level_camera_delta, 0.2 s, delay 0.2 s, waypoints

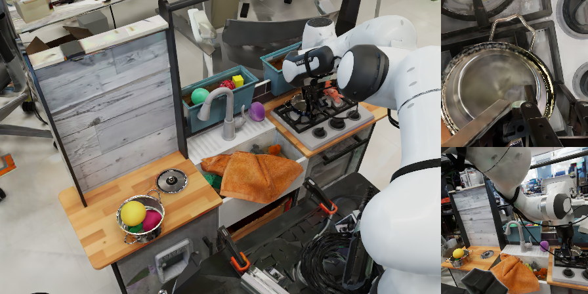R 306 936 1053, 10 99 4, 35 0 -94, 28. Camera 992, 0 72 69, 100 0 0

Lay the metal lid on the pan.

R500500498500500500501
